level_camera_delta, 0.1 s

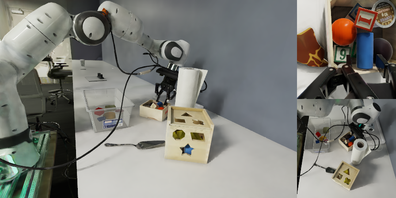R 87 284 834, -31 94 -12, -86 -23 46, 46. Camera 351, 1 31 95, 100 -4 0

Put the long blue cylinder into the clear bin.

R492505499503500499499
